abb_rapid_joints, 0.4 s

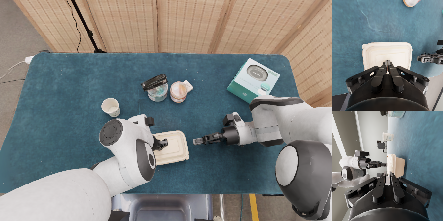R joints -7 38 -7 -124 64 85 -121, 405 -119 87, -25 96 -12, 4 -11 -99, 11. L joints -11 0 -21 -157 -59 164 -35, 365 39 90, 8 -33 -94, 24 -91 35, 1. Camera 228 7 853, 37 2 -93, 9 -100 1
T_ROB_R: MoveAbsJ [-7.1,37.5,-6.9,-124.4,63.7,84.6,-120.9], vmax, fine, tool0;
T_ROB_R: g_MoveTo 11.2;
T_ROB_L: MoveAbsJ [-11.2,-0.3,-20.6,-156.9,-59.3,163.5,-34.8], vmax, fine, tool0;
T_ROB_L: g_MoveTo 1.2;

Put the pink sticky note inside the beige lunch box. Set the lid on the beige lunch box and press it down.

T_ROB_R: MoveAbsJ [-7.7,37.2,-7.2,-124.0,63.1,83.5,-120.1], vmax, fine, tool0;
T_ROB_R: g_MoveTo 11.4;
T_ROB_L: MoveAbsJ [-11.3,0.9,-20.7,-156.5,-60.2,164.2,-33.7], vmax, fine, tool0;
T_ROB_L: g_MoveTo 0.0;
